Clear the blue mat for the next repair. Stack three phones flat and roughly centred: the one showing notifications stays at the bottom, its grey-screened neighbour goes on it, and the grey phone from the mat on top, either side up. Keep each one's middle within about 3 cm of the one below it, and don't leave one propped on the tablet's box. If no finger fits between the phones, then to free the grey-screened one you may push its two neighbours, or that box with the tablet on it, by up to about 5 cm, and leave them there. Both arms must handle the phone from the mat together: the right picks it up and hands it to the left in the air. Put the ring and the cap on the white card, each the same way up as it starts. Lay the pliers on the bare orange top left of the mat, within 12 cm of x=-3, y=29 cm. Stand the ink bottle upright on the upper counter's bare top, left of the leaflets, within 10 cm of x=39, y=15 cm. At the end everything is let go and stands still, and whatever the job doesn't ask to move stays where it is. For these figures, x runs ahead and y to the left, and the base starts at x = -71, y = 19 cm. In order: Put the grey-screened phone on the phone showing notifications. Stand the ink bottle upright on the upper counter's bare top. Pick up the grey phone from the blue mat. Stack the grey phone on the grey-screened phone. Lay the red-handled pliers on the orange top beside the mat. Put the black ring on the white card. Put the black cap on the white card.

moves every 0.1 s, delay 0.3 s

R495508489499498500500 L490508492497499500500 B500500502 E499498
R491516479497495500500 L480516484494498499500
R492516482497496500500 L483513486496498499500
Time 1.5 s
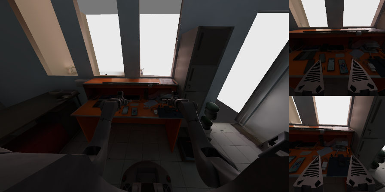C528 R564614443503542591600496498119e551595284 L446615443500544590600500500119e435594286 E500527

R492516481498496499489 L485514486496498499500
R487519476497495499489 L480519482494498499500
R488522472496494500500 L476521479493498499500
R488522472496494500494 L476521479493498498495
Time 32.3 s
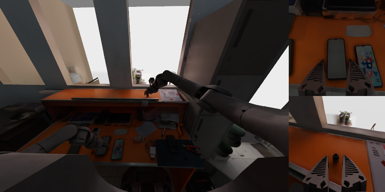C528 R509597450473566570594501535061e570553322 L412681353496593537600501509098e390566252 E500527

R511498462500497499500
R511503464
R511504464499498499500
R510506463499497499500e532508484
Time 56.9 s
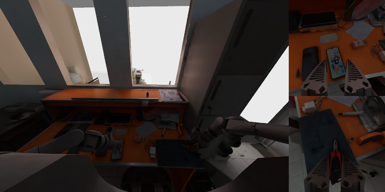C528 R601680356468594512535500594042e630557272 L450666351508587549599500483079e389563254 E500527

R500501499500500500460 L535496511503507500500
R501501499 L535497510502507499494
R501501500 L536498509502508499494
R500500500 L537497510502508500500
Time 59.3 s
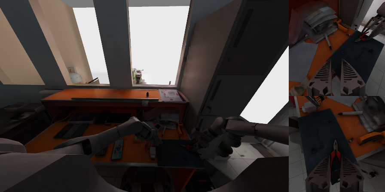C528 R601681356468594512535500594042e630558271 L540670364541583538568500426038e431579299 E500527

L516506505
L515506503
L512504502
L510503502
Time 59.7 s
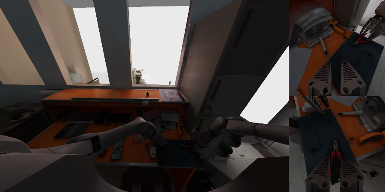C528 R601681356468594512535500594042e630558271 L547673365543582537566500425038e438578302 E500527

L509503502
L507502502
L507502502
L507502501
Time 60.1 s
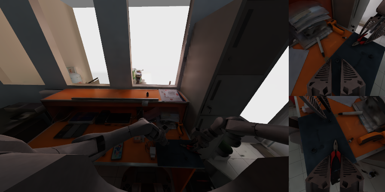C528 R601681356468594512535500594042e630558271 L551675366543582537566500425038e442578303 E500527

Re498506497 L507502501
Re498506497 L505501501
R500503495 L503499501
R502500498 L501499501
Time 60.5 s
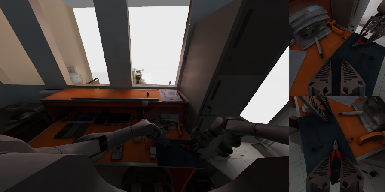C528 R601680357468594513535499594042e630559271 L553677366543582537566500425038e444579303 E500527

R502500499
L501499501
R502500499
R502500499
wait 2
L499502501
L499504501501501500500
L498505502
L496506502
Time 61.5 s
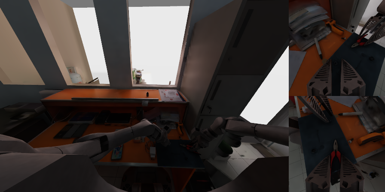C528 R600681357468594513535499594042e630560271 L554677367543582538566500425038e445579303 E500527

L496507502
L497507501
L498505501
L499504500
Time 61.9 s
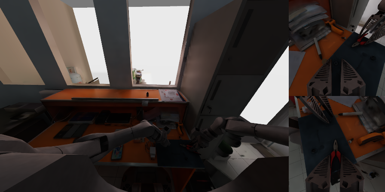C528 R600681357468594513535499594042e630560271 L554679367544582538565501424038e445579303 E500527

L500504500
L500504499
L500504499
L500504499
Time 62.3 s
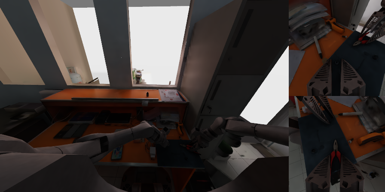C528 R600681357468594513535499594042e630560271 L553681367543582538565501424038e445579303 E500527

L500504499
L500500500
hold
hold
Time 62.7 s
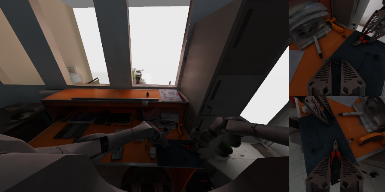C528 R600681357468594513535499594042e630560271 L553682368543582538565501424038e446579303 E500527

hold
L500499499
hold
L499499499500500500495
L499499499500500500495
L499500500500500500492
L499501500500500500492
L499500500500500500492
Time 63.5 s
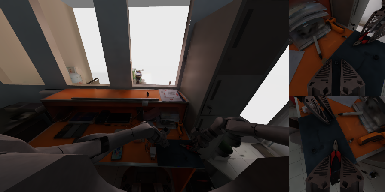C528 R600681357468594513535499594042e630560271 L553681368543581538565501424033e446579304 E500527

L499500500500500500492
L501500500500500500492
L501500499500500500492
L501500499500500500493
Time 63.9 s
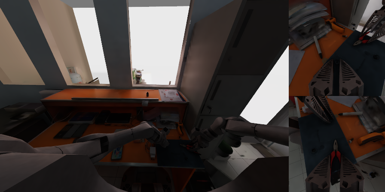C528 R600681357468594513535499594042e630560271 L553681368543582538565501424019e445579304 E500527

L501500499500500500495
L501500499500500500495
L501500499500500500495
L501500500500500500495
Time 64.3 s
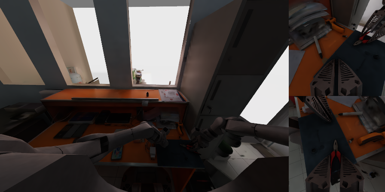C528 R600681357468594513535499594042e630560271 L553681368543582539565502424012e445579303 E500527

L500500500500500500506
hold
hold
hold
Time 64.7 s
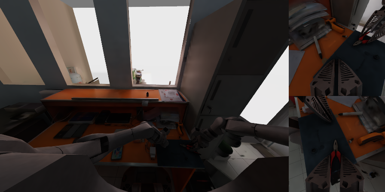C528 R600681357468594513535499594042e630559271 L553681368543581539565501424012e445579303 E500527

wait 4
R501484499 L497485500
R501468499 L495471501
R492454505501501500490 L482466506500496500500
R483449507501502500490 L469466510500493500500
R473465505 L464483507500493500500
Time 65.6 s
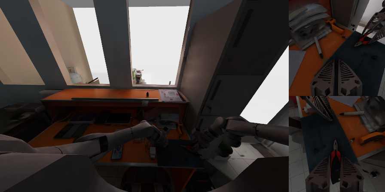C528 R600676354468594511535501594042e631557270 L552676367543582538565501424012e442578303 E500527

R468483505501502500490 L464497506500492500500
R464490505501503500490 L464502506499491501500
R462492506 L465503506499492501500
R461494505502502500490 L466503506500492500500
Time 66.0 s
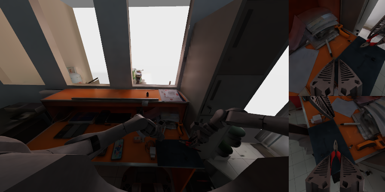C528 R591665354469594511537501593042e633552269 L539666372539581543573501432012e434579300 E500527

R461495505502502501490e492517506 L465502507500491500500
R476495505e494514503 L480502503500495500500
R476504495499501500490 L480502504500495500500
R470500500500502500490 L472500508500493500500
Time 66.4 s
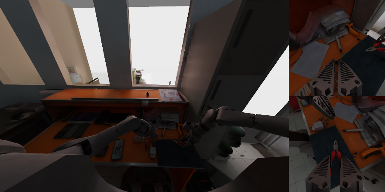C528 R576662356469594515541499591042e632555271 L525667375533581547581501441012e427581295 E500527

R460496502501502501490 L466501509500491500500
R476495505 L480501504500495500500
R475496503 L480502503500495500500
R469496504501502501490 L472500507500493499500
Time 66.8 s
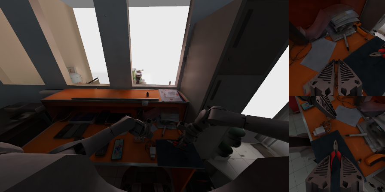C528 R565664354470594514543500590042e628560274 L515667378529581550586501449012e423581291 E500527

R459495504501503501490 L465501508500491500500
R475495504e487516508 L479501504500495500500
R474496502 L481501504499495500500
R469498502501502501490 L473500508500492499500
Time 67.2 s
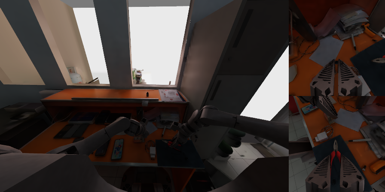C528 R554664353471594515545500589042e624565278 L504667380524581553591501458012e418582287 E500527

R460496503501503501490 L465501509500491500500
R474496502 L479502503499495500500
R474496502 L480501504500495500500
R469496504501503501490e480512512 L472501507500493500500e496504488
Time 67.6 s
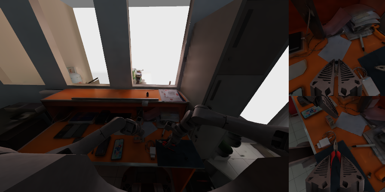C528 R543665353471594516547499588042e617572282 L493667382519582555594500466012e415582284 E500527

R461496503500503502490e474515514 L465501509500491500500e496504487
R477496506 L481503502500495500500
R476496505501502502490 L480503503500495500500
R470496505501504501490 L471501508500493500500
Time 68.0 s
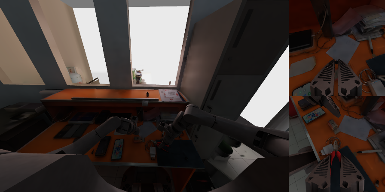C528 R531665352471594516548500588042e609577286 L483666385514581556597500475012e413582281 E500527

R461497500500504501490e477503518 L465501509500491500500
R478495507 L479502504500494500500
R477492513502502502490 L479502504499494500500e501505494
R468496507501503502490 L471501507499492500500e501505493
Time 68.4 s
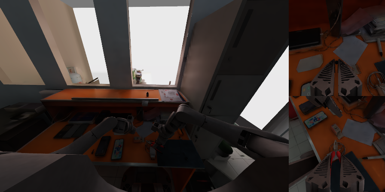C528 R519666349472595515551501586042e601581290 L473667388509581557599500484012e411582278 E500527

R461496502500503502490 L468503507500492500500
R476496504e486498511 L480503504500495501500
R476497505500503501490 L477501505500496501500
R469497509501504501490 L470500508500495500500
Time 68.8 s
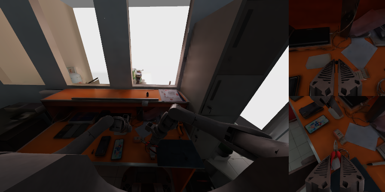C528 R508665351472594518552500585042e593582294 L462667390504582557600499494012e410582276 E500527

R459498503500503502490e471503508 L465501509500494500500e497500495
R473498500499502502490e488496509 L480502505500496500500e501503496
R477501508501503502490 L484509503
R473509509501503502490 L477513506
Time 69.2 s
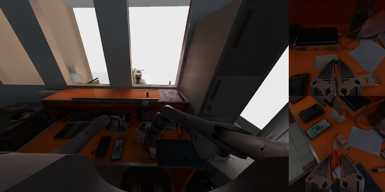C528 R497667350473595517554500584042e584583297 L451667393499582558600500501012e409582274 E500527

R468512504500502502490e482499506 L470513508
R476506503500502502490e491495508 L479508506
R482502509501502503490 L484508505
R485505508501502503490 L487509505
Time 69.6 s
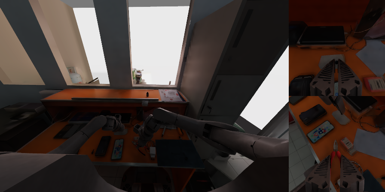C528 R489672349473595518555500584042e577583300 L443671394499582557600499502012e407581274 E500527

R486507505 L487509505
R487506503e495496505 L489507505
R489504502e497494507 L491505504
R489498508 L493504504
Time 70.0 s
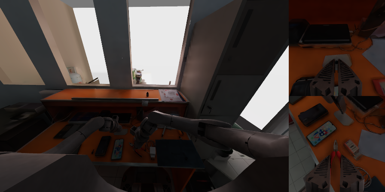C528 R484675351473594519555499583042e574581302 L438675395499582557600500502012e405579274 E500527

R489498506 L494503503
R490500503 L494503503
R491500504 L494503503
R491501503 L494503504
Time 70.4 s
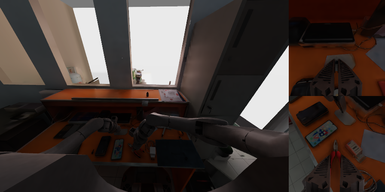C528 R482678350473594519556500583042e573580303 L436677396499582557600500502012e405578275 E500527

R491500503e497496504 L495502504
R493498503e499496504 L497500503
R493493507 L498499502
R494494505 L499499502
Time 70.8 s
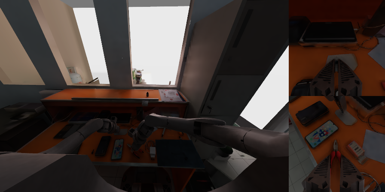C528 R480681349473594519555499583042e572580303 L434679396499582557600500502012e405578275 E500527

R494494504 L499499502
R494495504 L499499502
R496498501
R497499500
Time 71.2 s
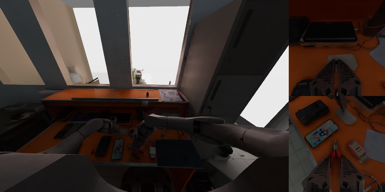C528 R480680351472594519556499583042e572580304 L434679396499582557600500502012e405578275 E500527

R498499501
hold
hold
hold
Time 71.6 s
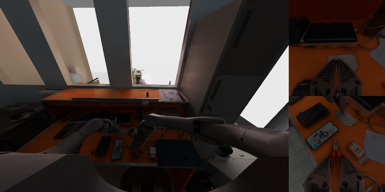C528 R479679351471594519556500583042e572580304 L434679397499582558600500502012e405578275 E500527

R499503501 L501504501
R498507502 L501507502
R499507500 L502506502
R500506498 L502505502
R501504498500500499525 L502503501500500500516
R501503498500500499525 L501501500500500499516
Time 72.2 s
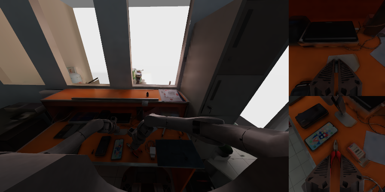C528 R478681352471594519557501582042e571580304 L433681397498582557600500502012e406578276 E500527

R501502498500500499523 L501500500500500499510
R502502498
R502502498
R502502498
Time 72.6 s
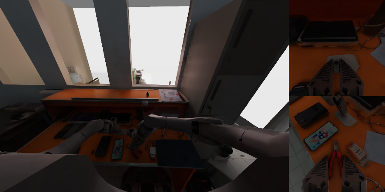C528 R478681352471594520557500582065e570580304 L434681397499582558600500502026e406578276 E500527

R502502498
R501501498
hold
R501484500 L503485498
R501468500 L505469497
R508455507501500502500 L520465492500504501500
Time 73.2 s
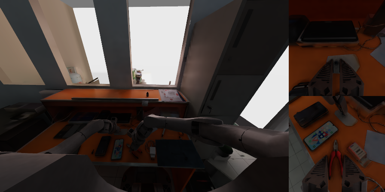C528 R478682352472594520557500582065e571580304 L434681397499582558600500502026e406578276 E500527

R518453510502501502500 L532469486500507501500
R527464515503503502500 L537483484500508500500
R530476515503503502500e536485504 L535495484500508500500
R533481514503503502500e537484502 L535501483499508500500
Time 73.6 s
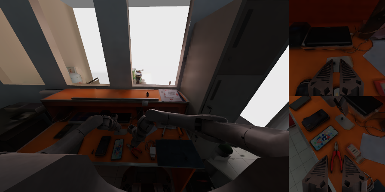C528 R481666352471594520558501582065e576577306 L441668395501582558600500498026e404578274 E500527

R532481519504504502500 L535501484499508500500
R532483517503504503500 L536500485500508500500
R532484515503504503500 L536500485500508500500
R521490512502503502500 L521501491500505500500
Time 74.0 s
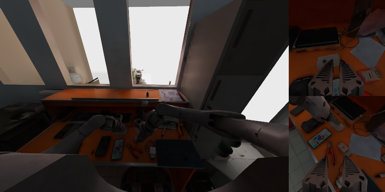C528 R494659357469592524561499579065e589573306 L454667389507582557599500487026e405579273 E500527

R520491511502503502500 L520500492500505501505
R525486514503503502500 L529500488500507501505
R532485516504504502500e530485489 L535499487501508500500
R520490511503502502500e520489493 L520498494501504500500
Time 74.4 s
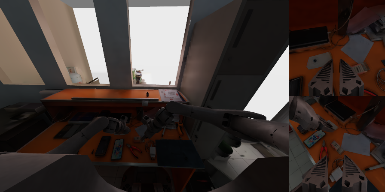C528 R503654361467590527564500577065e600569303 L465667385512582556598500479028e406580273 E500527

R521489512503502502500 L522499492500504500500
R526486514503503502500 L530500488500507500500
R533484517503504502500 L535499487501508500500
R521490511502503502500 L521497494501505500500
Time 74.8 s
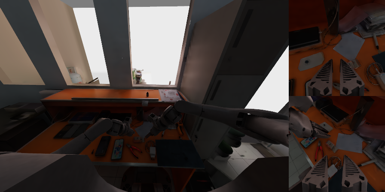C528 R513650365466589531566499575065e608565299 L475668380516582555596500471030e408581274 E500527

R521489511503503502500 L522498493500505500500
R525486513503503503500 L530498490500507500500
R533485516503503502500 L536498487501508500500
R521490511503502501500 L522497494501505500500
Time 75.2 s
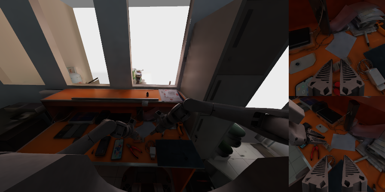C528 R522646369465587535570499572065e616562295 L485668376521582553593500463030e410583275 E500527

R520489511503502501500 L522497493500505500505
R525485513503503503500 L529498490500506500505
R533484516504504503500 L535498487501508500500e508500512
R522490511503503501500 L521497494501505500500e503496511
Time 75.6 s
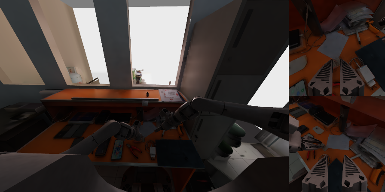C528 R532642373464585538572499569065e622557289 L496668372525582551590500456032e413583277 E500527

R521490510502502501500 L519496497501504500500
R525486513503502502500 L528498491501506500500
R534483517504504502500e511492482 L534498488501508500500
R522489511502503501500e506498488 L521497494501505500500
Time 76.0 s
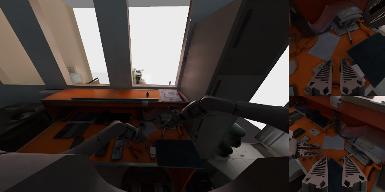C528 R542638377463583542575500567065e627554284 L507668368530582549586500448034e415584280 E500527

R522497505501502501500 L521497494500504500500
R527490510502503502500 L529499490500506501500
R536485516503504502500 L535499488501508500500e514498516
R522490511503502501500 L521498495501505500500e506495513
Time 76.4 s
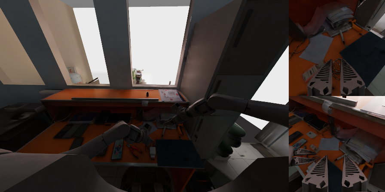C528 R551634381462581545577500564065e630551279 L517668364534582547581500442034e419584284 E500527

R522490511503503501500 L519496497501504500500
R525487512503503502500 L528498490500506500500
R532485515503503502500 L535498487500508500500
R520490510 L535498489501508500505
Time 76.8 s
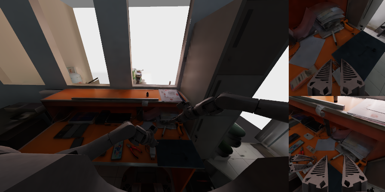C528 R561630385462578549579500561065e633547274 L527668360537582544576500435034e424584288 E500527

R508495505 L535497489501508500505
R501496503 L535497488501508500500
R500496503 L536497488501508500500
R500497503e499505499 L536498488501508500500e521493517
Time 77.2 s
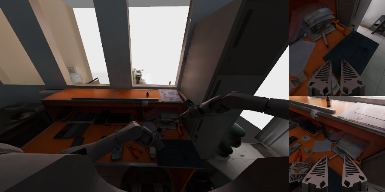C528 R569627388462577552581501558065e635545272 L541668354541582539569500427038e431584292 E500527

R500497503e499506499 L535497488501508500500e521491517
R500509493 L535495491500507499500
L537496488500507499500
R500496502 L536497489501507500500
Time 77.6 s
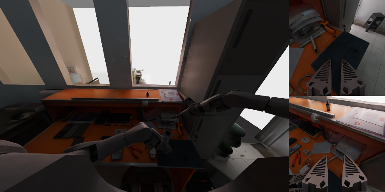C528 R569626389462576552581500558065e634546272 L554669348545582535560501420038e439583297 E500527

R500498501 L536501488501507500500
L535504489501506499500
L532504490501504499500
L522502494
